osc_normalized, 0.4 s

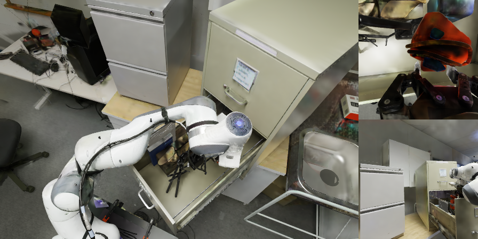R 515 -351 331, 23 2 -97, 86 -48 19, 56. Camera 98 -350 1105, 52 25 -81, 43 -90 -1

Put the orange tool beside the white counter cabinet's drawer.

[0.065, 0.289, 0.328, 0.038, -0.054, 0.022, 0.59]
